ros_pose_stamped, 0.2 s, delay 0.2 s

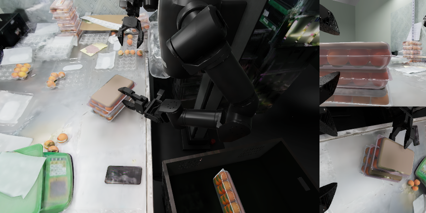R 273 -229 227, 17 57 -80, 96 -29 0, 92. L 309 55 133, 86 -51 1, 0 -1 -100, 77. Camera 112 633 756, -1 -62 -78, -100 2 0
right_pose: {position: {x: 0.2732, y: -0.2286, z: 0.2268}, orientation: {x: -0.763, y: -0.564, z: -0.254, w: 0.189}}
right_gripper: {position: 0.0924}
left_pose: {position: {x: 0.3091, y: 0.0550, z: 0.1328}, orientation: {x: -0.349, y: 0.612, z: -0.617, w: 0.350}}
left_gripper: {position: 0.0766}

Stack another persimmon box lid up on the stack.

right_pose: {position: {x: 0.2731, y: -0.2288, z: 0.2268}, orientation: {x: -0.763, y: -0.564, z: -0.254, w: 0.189}}
left_pose: {position: {x: 0.2719, y: 0.0747, z: 0.1493}, orientation: {x: -0.350, y: 0.613, z: -0.616, w: 0.349}}
left_gripper: {position: 0.0776}
